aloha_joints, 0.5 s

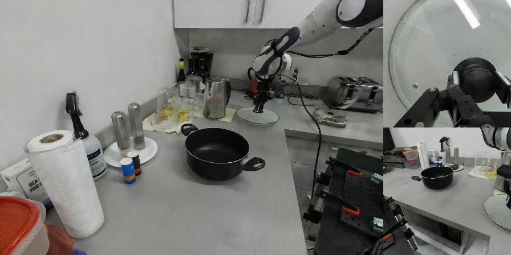R joints -30 48 -4 -85 4 133 -25, 594 -385 72, -1 2 -100, 18 98 1, 46. Camera 254 646 492, 56 -68 -48, -77 -64 1
[-0.522, 0.841, -0.072, -1.491, 0.070, 2.323, -0.433, 0.52]

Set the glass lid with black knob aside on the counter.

[-0.526, 0.908, -0.078, -1.421, 0.071, 2.344, -0.429, 0.06]
